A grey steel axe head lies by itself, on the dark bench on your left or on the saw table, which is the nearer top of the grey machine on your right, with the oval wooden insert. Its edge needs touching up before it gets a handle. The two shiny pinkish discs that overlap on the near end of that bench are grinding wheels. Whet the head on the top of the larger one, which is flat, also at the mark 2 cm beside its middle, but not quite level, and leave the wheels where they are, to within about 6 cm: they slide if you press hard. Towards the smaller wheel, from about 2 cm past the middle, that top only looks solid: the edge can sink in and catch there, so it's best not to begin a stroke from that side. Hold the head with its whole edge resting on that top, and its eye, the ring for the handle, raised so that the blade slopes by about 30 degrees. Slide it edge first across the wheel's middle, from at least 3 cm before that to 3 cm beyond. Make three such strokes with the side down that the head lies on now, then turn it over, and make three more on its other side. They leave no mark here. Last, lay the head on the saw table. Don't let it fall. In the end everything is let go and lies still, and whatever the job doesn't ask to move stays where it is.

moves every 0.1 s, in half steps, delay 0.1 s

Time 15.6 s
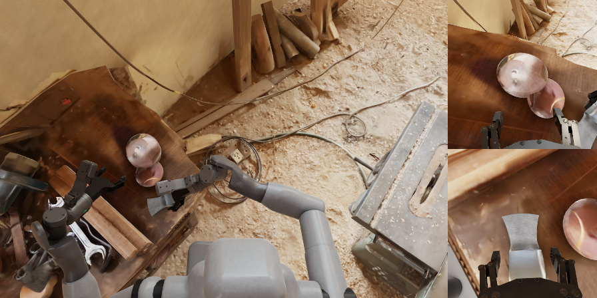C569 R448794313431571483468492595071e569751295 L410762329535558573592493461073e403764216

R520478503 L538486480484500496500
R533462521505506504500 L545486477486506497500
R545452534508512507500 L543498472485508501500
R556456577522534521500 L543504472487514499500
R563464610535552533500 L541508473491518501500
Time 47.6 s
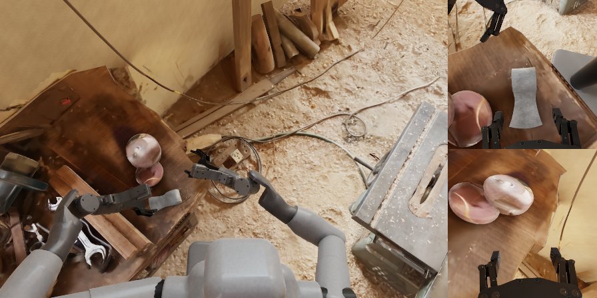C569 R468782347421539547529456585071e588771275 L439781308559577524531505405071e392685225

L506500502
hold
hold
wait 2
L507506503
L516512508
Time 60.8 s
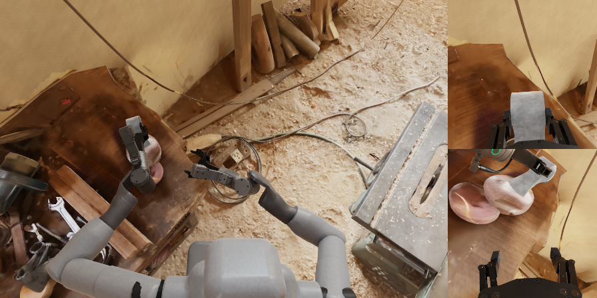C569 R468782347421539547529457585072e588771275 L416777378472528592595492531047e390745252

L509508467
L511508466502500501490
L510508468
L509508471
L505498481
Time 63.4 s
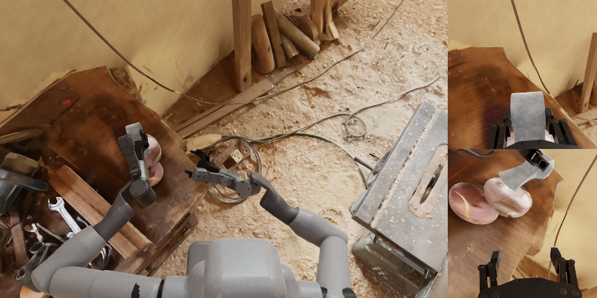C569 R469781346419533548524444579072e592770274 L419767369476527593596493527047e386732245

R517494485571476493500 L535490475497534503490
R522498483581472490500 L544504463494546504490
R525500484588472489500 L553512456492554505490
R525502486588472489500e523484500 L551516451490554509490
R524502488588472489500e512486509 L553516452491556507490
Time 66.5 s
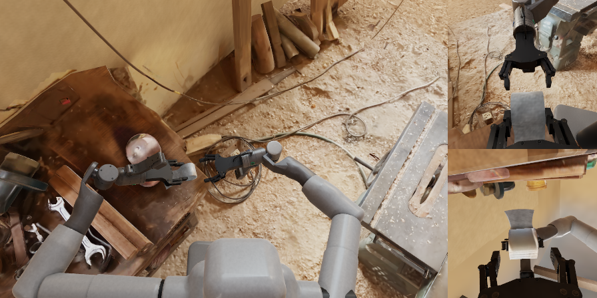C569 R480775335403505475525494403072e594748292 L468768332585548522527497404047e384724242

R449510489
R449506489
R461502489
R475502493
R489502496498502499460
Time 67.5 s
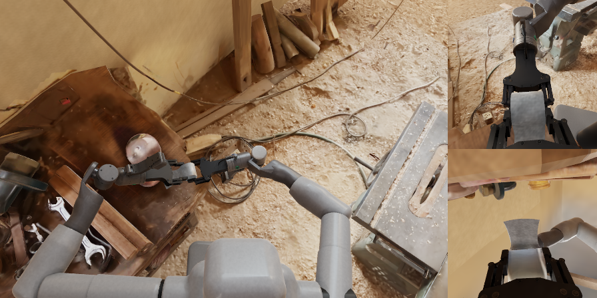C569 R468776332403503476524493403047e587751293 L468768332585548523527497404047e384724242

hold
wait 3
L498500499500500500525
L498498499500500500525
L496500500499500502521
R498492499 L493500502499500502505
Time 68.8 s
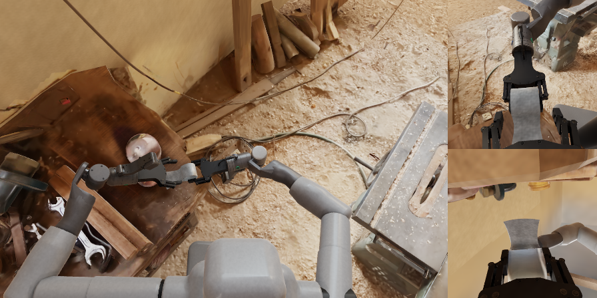C569 R468777332403504476524492403047e587751293 L462763330585547522526497403071e383716239

R502498501500502500490 L449484489
R514500508499510497490 L454486491
R528502511497516497490 L460486493
R551504518488528493490 L475494497
R566504523478540489490 L487500501
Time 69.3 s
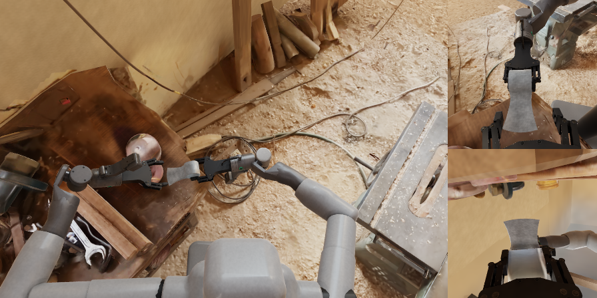C569 R474777336401506489511488401047e597750288 L451758327585548522526497404071e384706235

R594502530467554491490 L494504500
R611500530456564496490 L496502500
R630504529448572508490 L497502501
R639504528446578518490 L497502501
R644508521448578529490 L497502501
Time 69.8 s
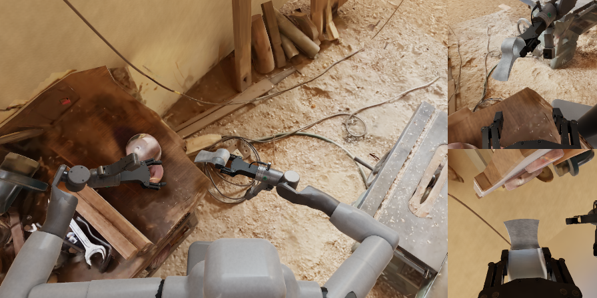C569 R504777348413511547454448428047e621748268 L451758327585548522526497404071e384705235

R644506515451576539490
R644512511455572549490
R643508506462570558490e523506419
R644512500468566565490e512514425
R641510495475564570490
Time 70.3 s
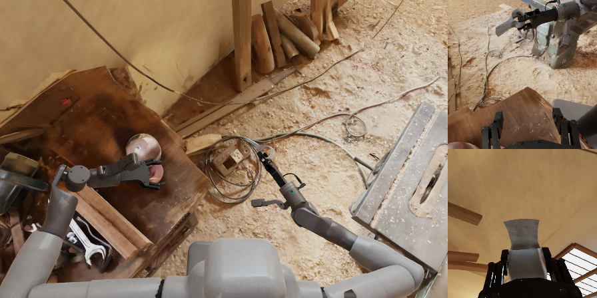C569 R540777353453506588460410484047e631748248 L451758327585548522527497404071e384705235

R642512488481560572490 Le502490501
R637506484488556575490 Le502488501
R641506479496554578490
R638506476501552580490
R639508468507550582490e467538408
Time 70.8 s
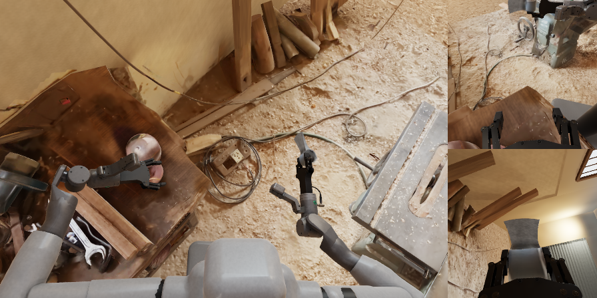C569 R583779351510504599537407500047e629754228 L451758327585549522527497404071e385704235

R638504463511548582490e459538405
R646506456516548581490
R645500451521546579490
R644502444522546575490
R643500440523546573490e430532426
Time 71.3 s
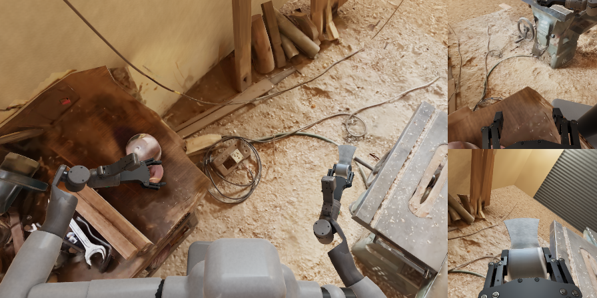C569 R620781340546513588583461462047e618762208 L451758327585548522527497404071e385704235

R641500434523544567490e425534434
R643496429524546561490
R644496423514542546490
R642494420508538535490
R641496413495532524490
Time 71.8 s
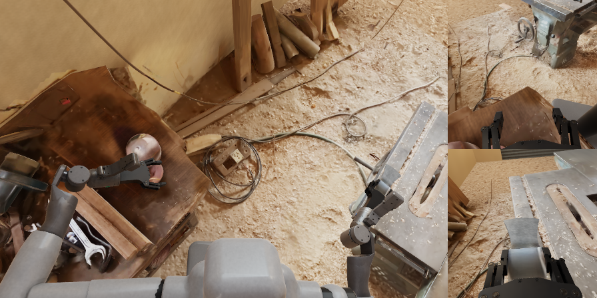C569 R657784321566532568569511428047e605767196 L451758327585548522527497404071e385704235

R638498410487526516490e492500493
R628494412482520508490e503496497
R617496419481516505490
R594498433483510500490
R577502444485506499490
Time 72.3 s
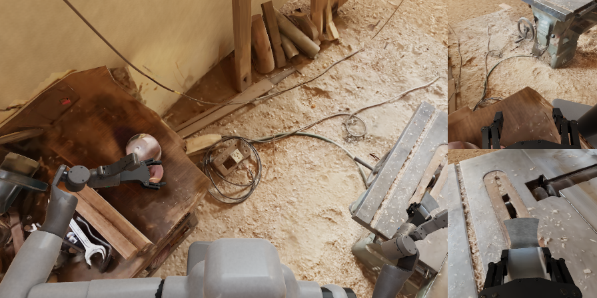C569 R687786299572549549554504416047e605766194 L451758327585548522527497404071e385704235

R549520463489504500490
R535528475492504499490
R516536491
R507534498
R501528503
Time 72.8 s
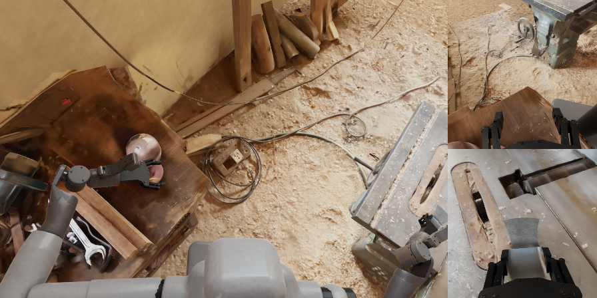C569 R695793293572553544552500415047e607763193 L451758327585548522527497404071e385704235

R500524500
R499512502
hold
R501496503
R501496503
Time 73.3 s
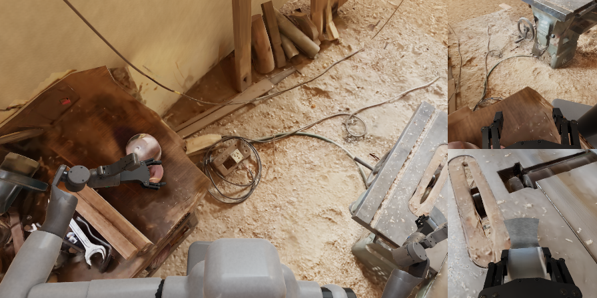C569 R695797293572553544552500415047e607763193 L451758327585548522527497404071e385704235

R501496503
hold
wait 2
R499502502
R499506502
R500508500
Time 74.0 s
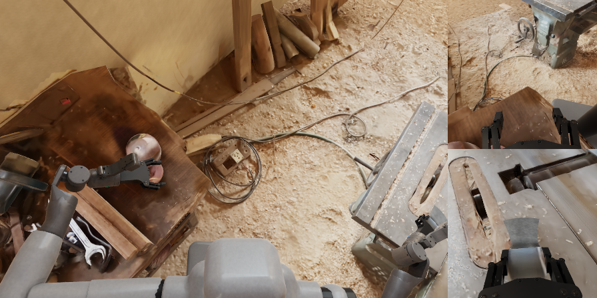C569 R695797293573553544553499415047e607763193 L451758327585548522527497404071e385704235

R500508500
R500510500
R500510500
R500506500
R500506500
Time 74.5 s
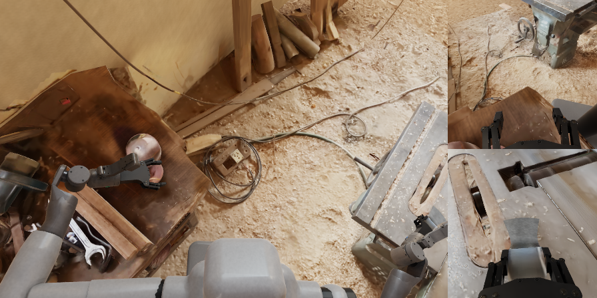C569 R695799293573553544553499415047e607763193 L451758327585548522527497404071e385704235

R500510500
R500512500
R501508498
R501506498
R501508498
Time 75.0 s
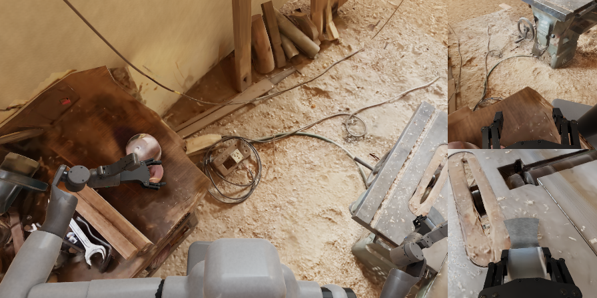C569 R695801293573553545553499415047e607764194 L451758327585548522527497404071e385704235

R498512499
R498510499
R499512497
R499516497
R497520497
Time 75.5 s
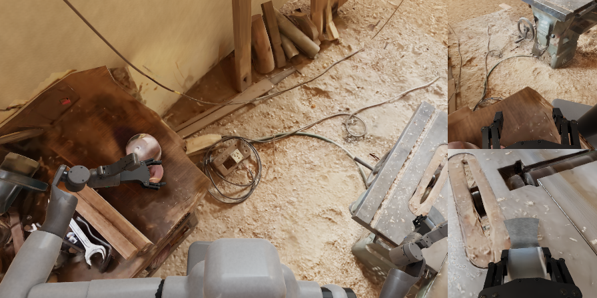C569 R696801294573551545553499415047e607764194 L451758327585548522527497404071e385704235

R500500500500500500490
R500500500
hold
hold
hold
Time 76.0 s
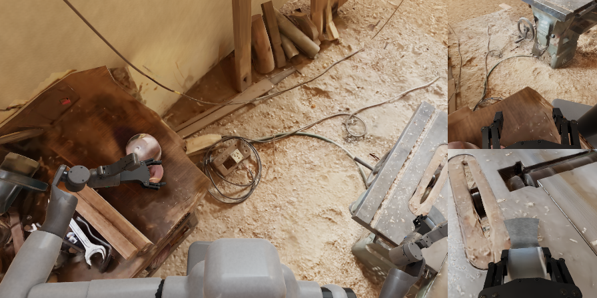C569 R696801294573551545553499415047e607764194 L451758327585548522527497404071e385704235

R498502499500500500526
R498500499500500500526
R498500499500500500522
R497502497500500500505
R493490495
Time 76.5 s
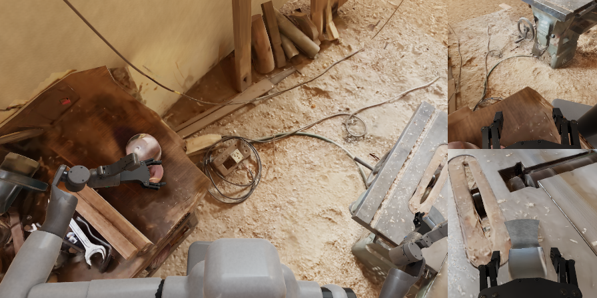C569 R696801294573551545553499415071e607764194 L451758327585548522527497404071e385704235

R490478492
R484454487
R479438483
R476430484
R476430484
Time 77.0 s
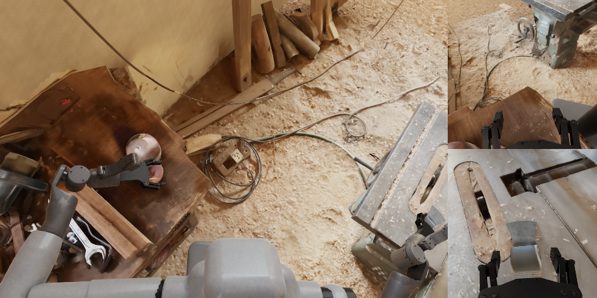C569 R691789291573551545553499415071e605763191 L451758327585548522527497404071e385704235

R482446486
R488462491
R494484493e493508502
R499494497e494508504
hold
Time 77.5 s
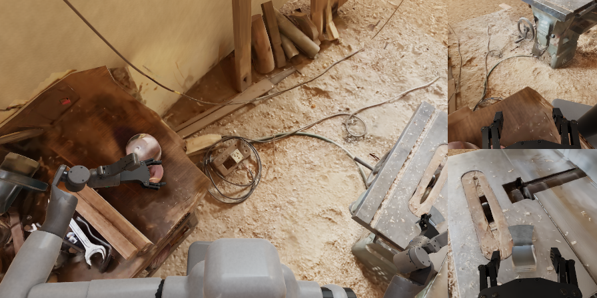C569 R688781289573551545553499415071e603763189 L451758327585548522527497404071e385704235

hold
hold
hold
hold
hold
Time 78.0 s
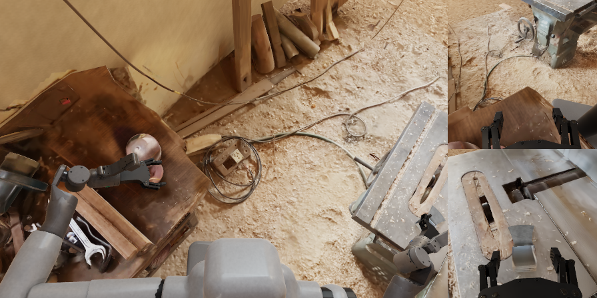C569 R688781289573551545553499415071e603763189 L451758327585548522527497404071e385704235

hold
hold
hold
hold
hold
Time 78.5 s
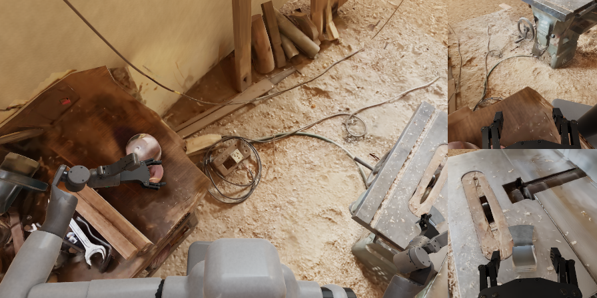C569 R688781289573551545553499415071e603763189 L451758327585548522527497404071e385704235

hold
hold
hold
hold
hold
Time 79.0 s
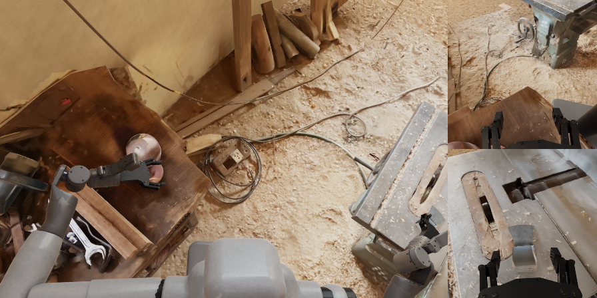C569 R688781289573551545553499415071e603763189 L451758327585548522527497404071e385704235

done
